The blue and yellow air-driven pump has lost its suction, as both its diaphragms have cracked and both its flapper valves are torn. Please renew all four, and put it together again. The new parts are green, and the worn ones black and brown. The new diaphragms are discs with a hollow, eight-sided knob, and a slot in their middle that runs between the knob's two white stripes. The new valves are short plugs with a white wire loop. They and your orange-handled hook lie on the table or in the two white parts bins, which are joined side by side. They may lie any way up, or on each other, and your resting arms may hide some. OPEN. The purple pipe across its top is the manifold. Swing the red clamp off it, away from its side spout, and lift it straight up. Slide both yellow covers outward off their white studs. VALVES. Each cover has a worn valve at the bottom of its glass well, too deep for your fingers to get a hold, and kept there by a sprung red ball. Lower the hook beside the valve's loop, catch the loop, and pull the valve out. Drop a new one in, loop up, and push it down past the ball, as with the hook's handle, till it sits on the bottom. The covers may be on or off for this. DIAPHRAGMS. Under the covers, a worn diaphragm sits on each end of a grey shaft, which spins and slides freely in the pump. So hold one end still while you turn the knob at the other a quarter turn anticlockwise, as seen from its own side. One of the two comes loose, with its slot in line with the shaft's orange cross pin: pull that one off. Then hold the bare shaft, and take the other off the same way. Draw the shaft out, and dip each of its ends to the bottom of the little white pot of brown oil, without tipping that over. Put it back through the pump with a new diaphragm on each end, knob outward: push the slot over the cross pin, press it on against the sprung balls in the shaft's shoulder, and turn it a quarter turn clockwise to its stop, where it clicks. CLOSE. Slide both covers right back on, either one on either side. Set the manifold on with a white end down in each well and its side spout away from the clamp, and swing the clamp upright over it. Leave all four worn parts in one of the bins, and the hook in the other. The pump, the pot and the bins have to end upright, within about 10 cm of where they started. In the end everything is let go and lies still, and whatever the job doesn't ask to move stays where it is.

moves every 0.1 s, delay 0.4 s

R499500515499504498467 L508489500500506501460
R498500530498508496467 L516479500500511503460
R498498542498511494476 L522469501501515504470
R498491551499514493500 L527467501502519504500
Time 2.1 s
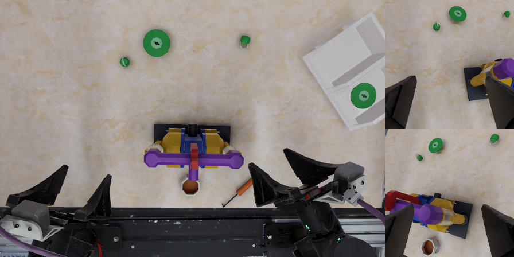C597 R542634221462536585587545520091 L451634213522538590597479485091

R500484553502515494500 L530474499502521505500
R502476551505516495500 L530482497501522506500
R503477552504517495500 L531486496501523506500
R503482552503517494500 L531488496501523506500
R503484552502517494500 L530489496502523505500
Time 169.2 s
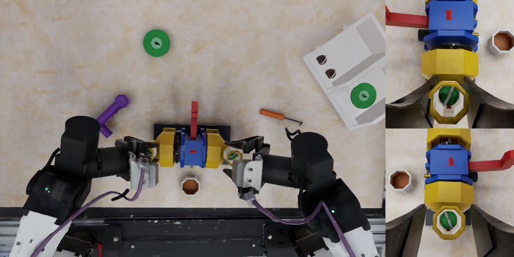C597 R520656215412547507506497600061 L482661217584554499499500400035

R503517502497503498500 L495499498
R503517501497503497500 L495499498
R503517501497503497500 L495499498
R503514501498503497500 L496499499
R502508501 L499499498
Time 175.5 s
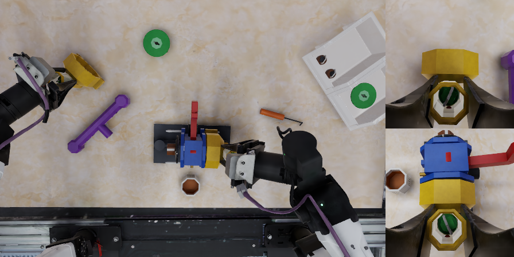C597 R520662216413549508509499600035 L431669263559557557570499429035

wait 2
R499499500500498497490
R499498501500496494490
R502498502500497494490
R505499502500498495490
R508500502500498498490
R511500502
R511499502
R511499501
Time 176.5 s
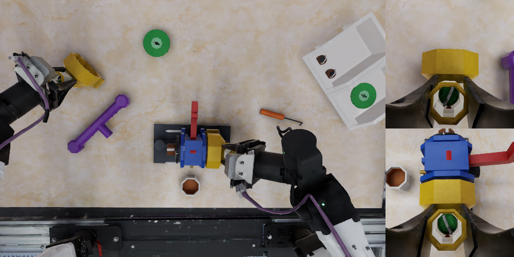C597 R521661215415552507507499600035 L431669263559557557570499429035

R510500501
R510499501501499499490
R510499501
R508499501
R505500500
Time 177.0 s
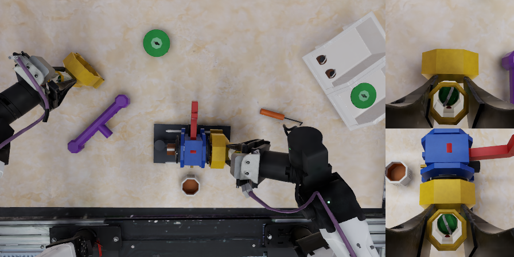C597 R524662215414551506506499600035 L431669263559557557570499429035

R503499501
R502499501
R502499501
R501499501
R501499502
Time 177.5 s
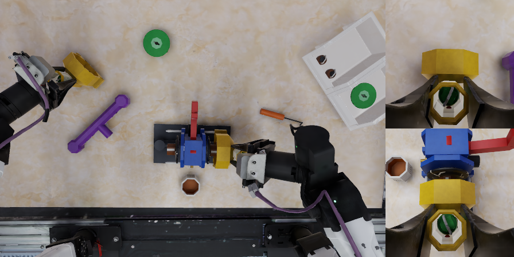C597 R526662215414551506507499600035 L431669263559557557570499429035

R501499502
R500499502
R500499502
hold
R499500502
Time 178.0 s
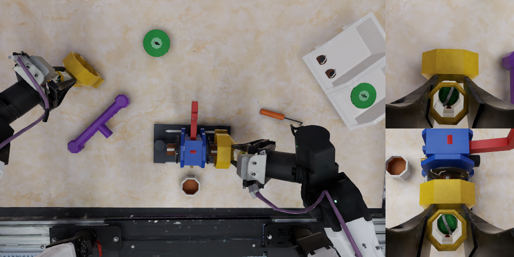C597 R526662215415552506506498600035 L431669263559557557570499429035

R499500502
hold
hold
hold
hold
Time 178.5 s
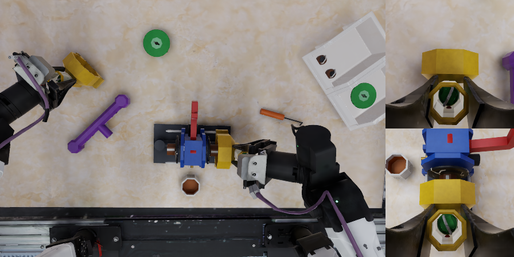C597 R527661215415552506506499600035 L431669263559557557570499429035

R505500501
R511500501
R521500500
R528500499
R523490514502502502490
R515481527502504502490
R501469545503507502490
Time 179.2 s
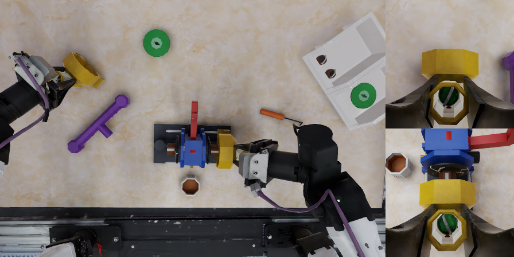C597 R529662215415553506507501600035 L431669263559557557570499429035

R492461556503509502490
R489465555502511502490
R491473551500512501490
R493482546499513499490
R494490535500510498490
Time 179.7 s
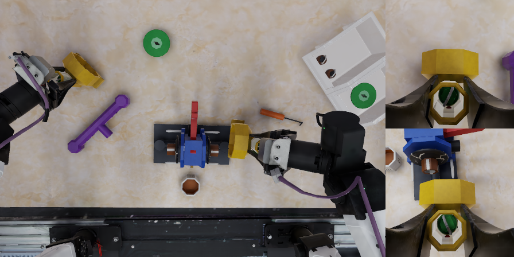C597 R535655227415552512514500599035 L431670263559557557570499429035

R493494539502510498490
R492497543503511498490
R491498552504512498490
R493497545505510498490
R494502544506511499490
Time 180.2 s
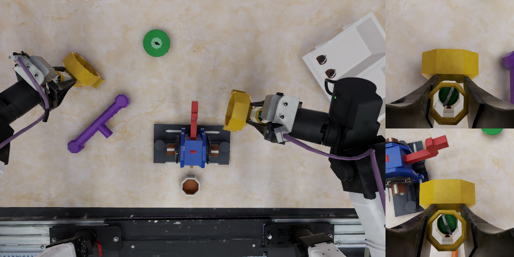C597 R532647242417552521526504596035 L431670263559557557570499429035

R494505545506511499490
R492509551507512499490
R493507545507510499490
R493508545508510499490
R494507546508510499490
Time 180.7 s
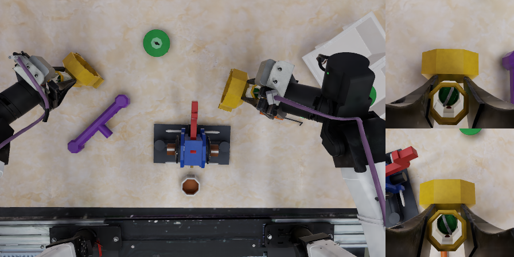C597 R531650255420553528537507593035 L431670263559557557570499429035

R492507554510511499490
R493504546510510499490
R494507541509509499490
R495506535509508499490
R494503536510508499490
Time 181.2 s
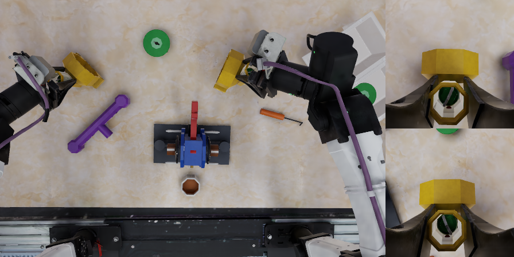C597 R529659268424555534546508589035 L431670263559557557570499429035

R495501532510507499490
R495501525510505499490
R496498521510504499490
R496497518511503500490
R496498516510503499490
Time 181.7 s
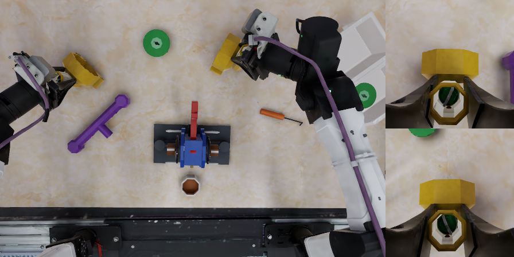C597 R528667277427556539552508585035 L431670263559557557570499429035

R496499514509502499490
R497504511507502499490
R497507509506502499490
R498509509506502499490
R498507508506502499490
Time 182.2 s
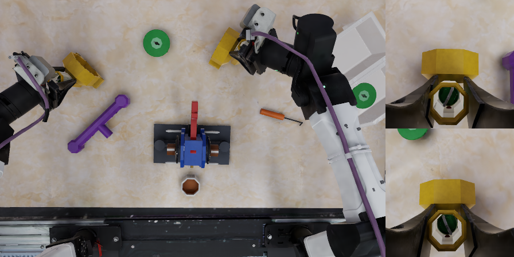C597 R528668280428555542553506584035 L431670263559557557570499429035

R498505508506502499490
R498505507506502498490
R498505506505502498490
R498505506505502498490
R498505506505502498490
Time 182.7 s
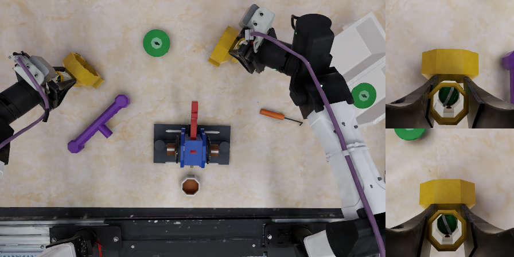C597 R528669281427554543553505584035 L431670263559557557570499429035

R499505505504502498490
R500504503503502498490
R501504502501502498490
R502503502
R502503500
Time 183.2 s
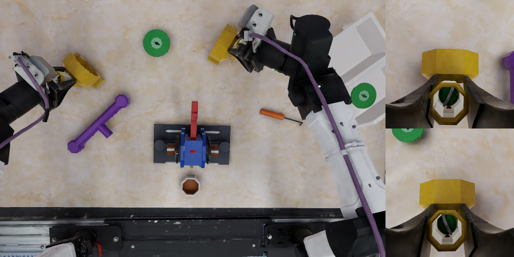C597 R527670282427552545554502584035 L431670263559557557570499429035

R503503500
R503503500
R503503499
R502503499
R502503499
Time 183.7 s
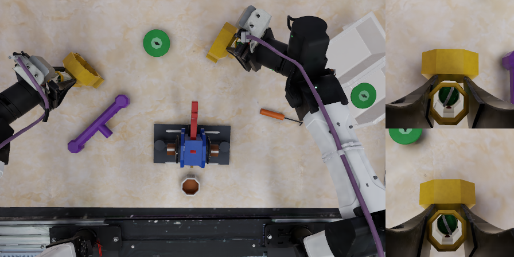C597 R526670282428552546554500584035 L431670263559557557570499429035

R502503499
R503502499
R502503499499501500528 L501500500500500500528
R502502499499501500528 L501500500500500500528
R502502499499501500526 L500500500500500500526
R499497499 L499498502
R498495500 L499498504
R497495500 L500497504
R497494500 L500497504
R497495500 L499497504
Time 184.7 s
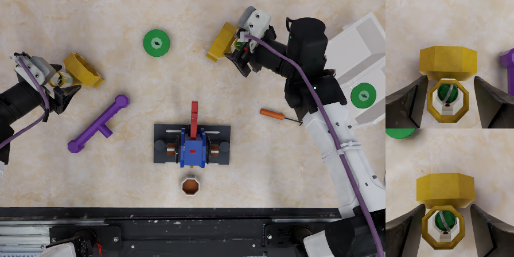C597 R528672282431555547556500583061 L431670262559558556570497429062

R498495500 L499498504
R506488496 L493490497
R514480491 L486483489
R517477489 L485479486
R520472489 L486475484
R517468491504499499500 L491471486502503499500
R514472490504498499500 L495470487502504499500
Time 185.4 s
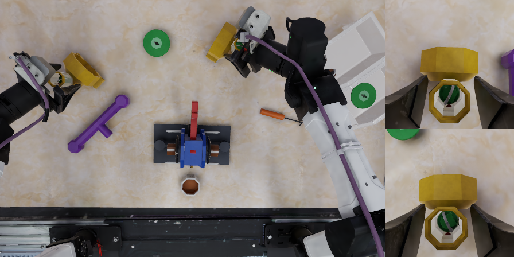C597 R527672281429554545555503584061 L430670262559558557571498429062

R513463488502498499500 L496457488502504498500
R513452488 L496444487502504498500
R510442481500497500490 L505435484505506498490
R506432477500495501490 L514434479508509499490
R500442464497491503493 L527452472509512499493
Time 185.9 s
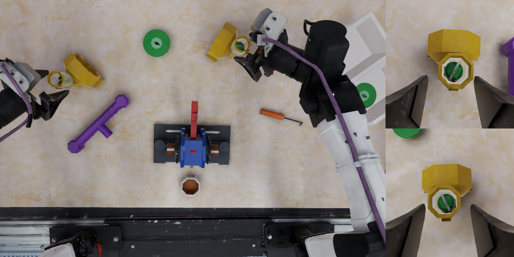C597 R533665278429553546556503583061 L424665258557560557572498431062

R495459453493489504500 L535469470510515499500
R493476446490487505500 L538481471511516499500
R492488444488487505500 L542491471510517499500
R492494441488486505500 L541492474512517500500
R491497441487486506500 L538488478514517500500
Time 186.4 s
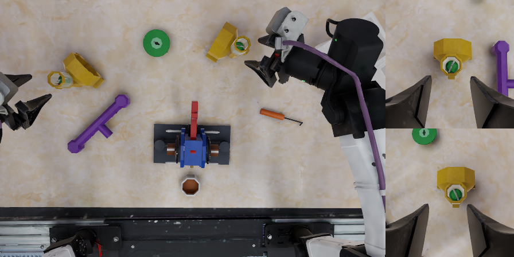C597 R534647271425552541551507586052 L425646254558555560568507427052

R492503442488486506500 L537488479516517501500
R492507444489485507500 L537488479516517501500
R492512444490485507500 L537491479516517501500
R493517448491486506500 L538495479516517500500
R493520451492487506500 L537498479516517500500
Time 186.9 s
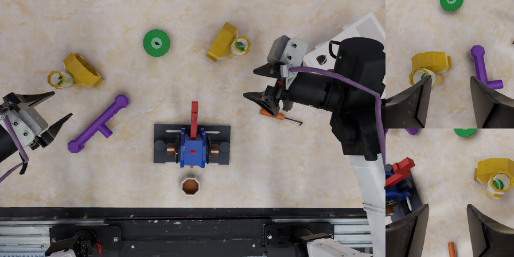C597 R532646254417552523539523589052 L438645245567551555555516418052

R493522454493487506500 L536501479516516500500
R491523456494487507500 L536504480516516501500
R490524457494487507500 L536507480516516501500
R489524457494488508500 L535509481516516501500
R485524459495488508500 L534514481516516501500
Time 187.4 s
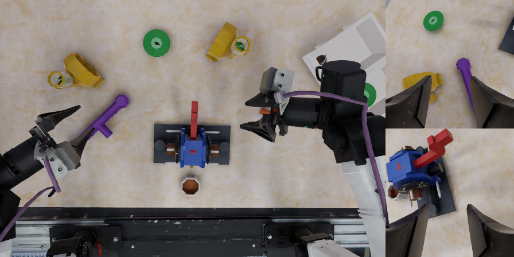C597 R531656237413549505526539588052 L450647237574545550540530413052

R481525461495489508500 L534517481517516501500
R478525464496489508500 L534520481517516501500
R482516476497491506500 L534520482518515501500
R488508487499494505500 L533519484518515501500
R493502495500497504500 L530517486518513500500
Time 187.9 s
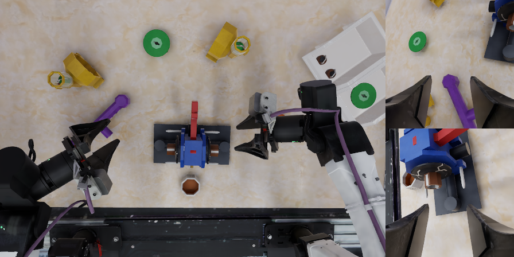C597 R528668222410543490514549586052 L462655229581541542524543413052

R496500496500498503500 L521509493516509500500
R496500494499498502500 L517509496514507500500
R497500493498498502500 L514508498512506501500
R497500493498498502500 L514510496510506501500
R498501494498498501500 L513511495508505502500
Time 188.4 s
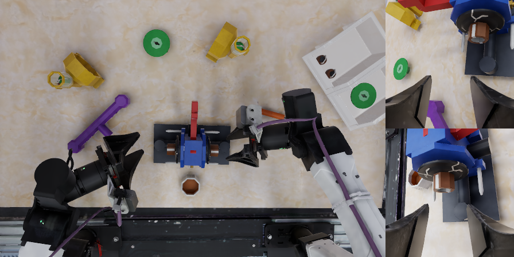C597 R524672218410540485508549587052 L474665220588536532507556417052

R499501495 L510509496507504501500
R500501497 L509508497506503501500
R501502498 L507507497506502501500
L507507497505502501500
L506507496505502501500
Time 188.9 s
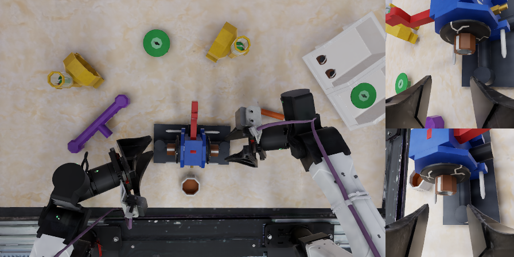C597 R523671217409538484505550587052 L479669218590534529501563423052

L506508497504502501500
L504506498503502501500
R500499502 L502504499
R500499502 L501502499
R500499502 L501502499
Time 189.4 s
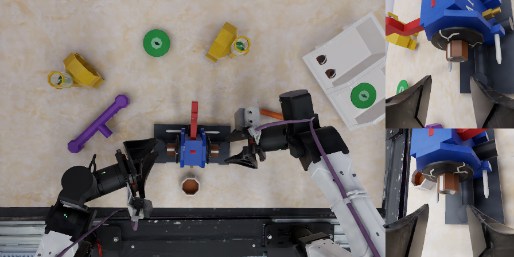C597 R524672216409538482505551586052 L482671217590533528499567426052

R500499502 L500503499
R500499502 L500503498
R500499502 L500503498
R500499502 L500503498
R500499502 L501502499
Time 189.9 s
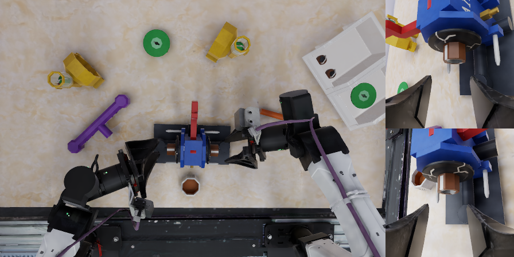C597 R524672216409538482505551586052 L482671217590532528498568427052

R500499502
hold
hold
hold
hold
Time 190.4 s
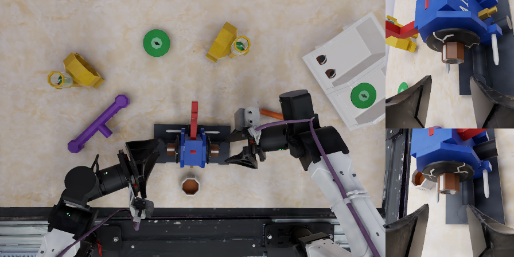C597 R524672216409538482505551586052 L483672217590533527497568427052

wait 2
R498501500495500500500 L506500498499500500500
R496501500489500501500 L513500497497500499500
R494501499484500501500 L517500497
R492501496480500502500 L518500500497499499500
R489499493482500502500 L515498503
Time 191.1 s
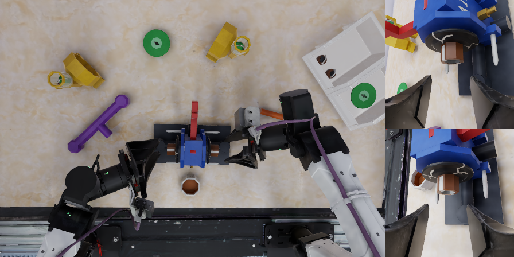C597 R523671216409538482505551586052 L483672217590533527497569427052

R486497492486500502500 L514495505
R485495492489499502500 L512493507500497498500
R485495494493499502500 L508491508501497498500
R487496498495500502500 L505490509501498498500
R488498499497500502500 L503489508502498498500
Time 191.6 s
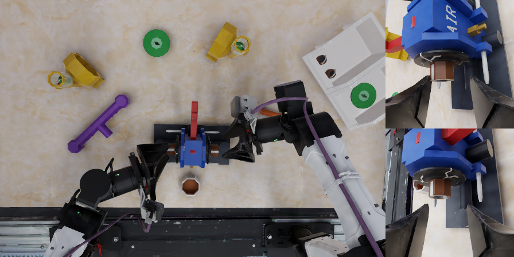C597 R521673218409535477505564577052 L489674214591535524494566425052

R488498499 L503489508502499498500
R488498498 L503489508502499498500
R491499498 L503490507
R494499497 L503490506
R497499497 L502493505
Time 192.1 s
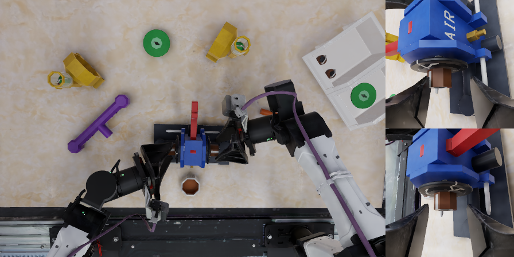C597 R517672217409534475505567574052 L490675214590535525495566425052

R498500496 L501496503
R498500495 L500498501
R498500495
R498500495
R499500495
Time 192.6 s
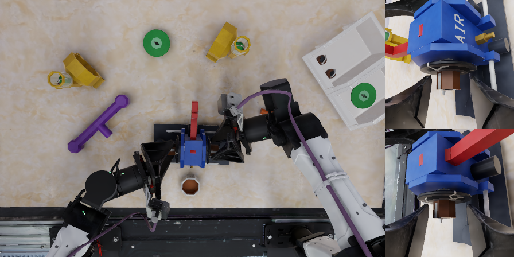C597 R515672218409533475505568574052 L491672216591533526497567426052

R500501496
R500500498
hold
hold
hold
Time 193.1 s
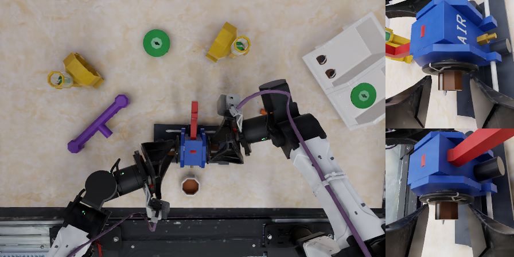C597 R515672216409532474504569572052 L491672216591533526497567426052

R500499500500500500460 L500500500500500500460
R500499500500500500460 L500500500499500500460
R500499500500500500460 L500500500500500500460
R500499501501500500472 L500500500500500500472
R500500501501500500472 L500500500500500500472
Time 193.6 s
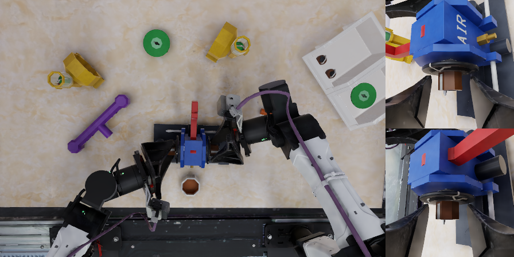C597 R515672216409532474504569572042 L491672216591533526497567426042

R500499501501500500472 L500500500500500500472
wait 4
R500499500508501500490 L500500500492500500490
R500499500516501499490 L500500500484500500490
R500499500524501499490 L500500500477500501490
R500499502527501498490 L501500498473501500490
R499500502528500498490 L500500498472501500490
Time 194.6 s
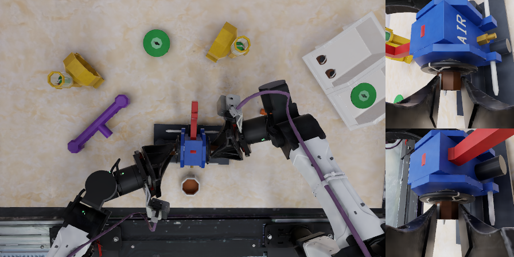C597 R515672216409531474503569572028 L491672216591533526497567425028

R499500502528500498490 L500501498471501500490
R499500502528500498490 L500501498471502500490
R499500502529500498490 L500500498471502500490
R499500502529500498490 L500500498471502500490
R499500501529500498490 L500500497472501499490
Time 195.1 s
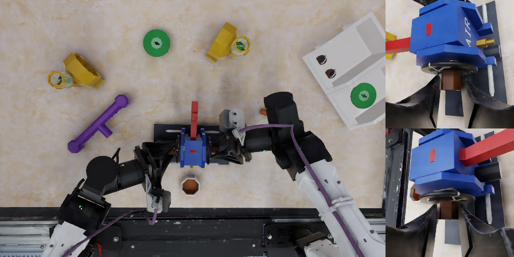C597 R515672216409538486504544590028 L492672216590541516497542409028

R499501501529500499490 L500500497472501499490
R499501501529500499490 L500500497472501499490
R499501501528500499490 L500500497471501499490
R499501501528500498490 L500500497471501499490
R498501501528500498490 L499500497471501499490
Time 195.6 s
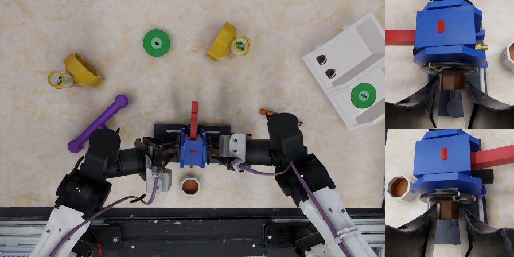C597 R515672216409542500505511599028 L492671217589545501497509400028

R498501501529500498490 L499500497471501499490
R498501501529500499490 L499500497471501498490
R498501501529500499490 L499500496471501498490
R498501501529500499490 L499500496471501498490
R498501501529500498490 L499500496471501498490
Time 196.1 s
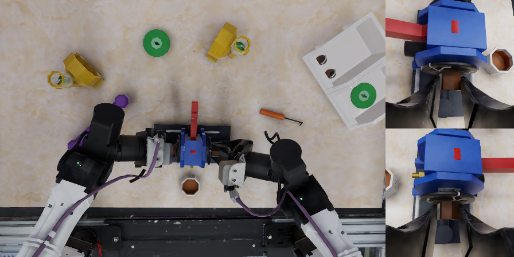C597 R515672215410541514505477597028 L492671217588545486498474404028

R498501501529500498490 L499500496471501498490
R499501501529500498490 L499500496472501498490
R499501501529500499490 L499500495472501498490
R498500501530500499490 L499500495472500497490
R498501502522500499490 L498500495479500497490
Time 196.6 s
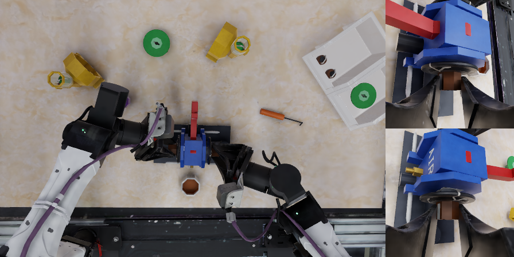C597 R515672215411535528505446584028 L492671218588538471499442418028

R497500502514500499490 L498499495486500497490
R498500501507500499490 L498499495493500497490
R498501501504501499490 L499499496496500497490
R499501501503501500490 L500499496496499497490
R499501501 L500499496495499497490
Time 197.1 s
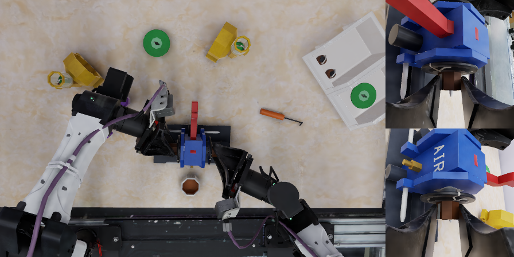C597 R515672215411527536503424565028 L492671218587530462499422437028

L500499496495499497490
L500499496496499497490
L501499496496499498490
L501499496497500499490
L501499497
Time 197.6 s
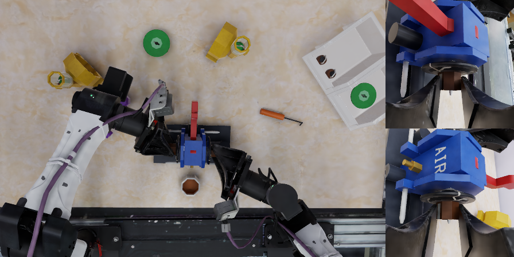C597 R515672215411526537503422562028 L492671218587529461498423437028

L501499497
L501499497
L500499498
hold
hold
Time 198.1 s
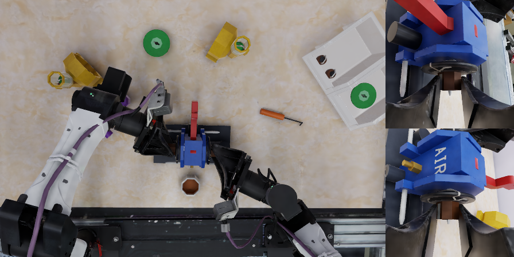C597 R515672215411526537504422562028 L491671218588527462497421438028

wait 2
R504501501498500500490 L496500499500500500490
R507501501 L493500499501500500490
R511500500496500500490 L490500499502500500490
R513501500495500500490 L488500498503500501490
R516501499495500499490 L485501498
R518502499496500499490 L482501498501500503490
R520502500496501499490 L479501499500500505490
R519502500497501499490 L477501499499499505490
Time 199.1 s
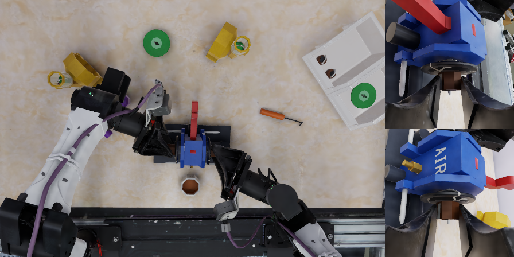C597 R515672215410525536503422562028 L491671218589525462494423436028

R515500500 L481501499500501504490
R513497501 L486501499502502503490
R510495501 L490502499503502503490
R507495502 L494503501505503503490
R505495501 L495504503506503503490
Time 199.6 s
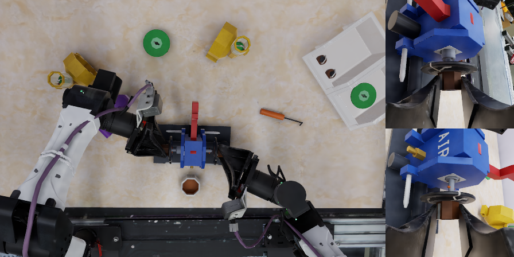C597 R520673214411528535502425566028 L486671217590524463496422438028

R505495502 L495504503506503503490
R505495502 L496504504506503503490
R505495503 L496505504507503503490
R504495503 L496505505506502503490
R502497502 L496504504505502503490
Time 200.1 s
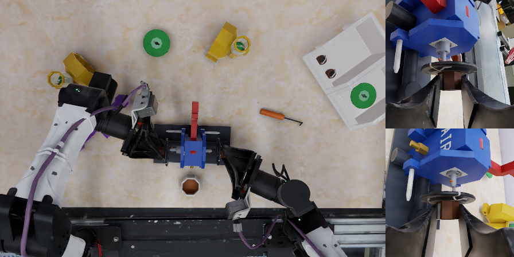C597 R521674214411529534501425566028 L485670216590523463496420441028

L497503503504501502490
L499502503503501501490
L500501502
hold
hold
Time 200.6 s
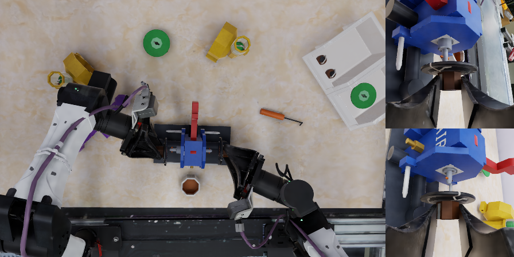C597 R522672215411528535502425566028 L484671217588527462497422438028

hold
hold
R514498505497503501490
R529497509493506502490
R536497510491507502490
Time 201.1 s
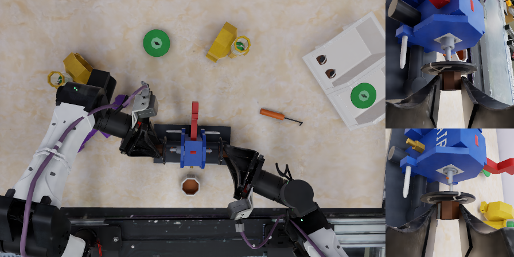C597 R522673215411528535502425566028 L484671217588528462497423436028

R535497514488510502490
R530499516485511503490
R519499515486509503490
R521495520486512504490
R523494522486514504490
R520494519488512504490
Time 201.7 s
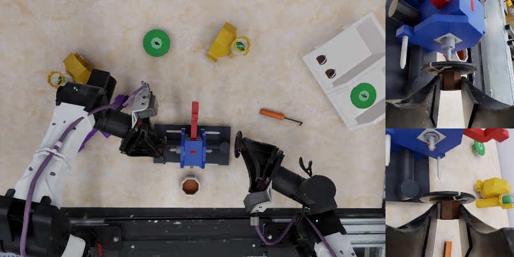C597 R536671220415529544513430570028 L484671217588528462497423436028

R525493524487515504490
R527495525486516504490
R523497522487514503490
R527498526486516503490
R528500526484517503490
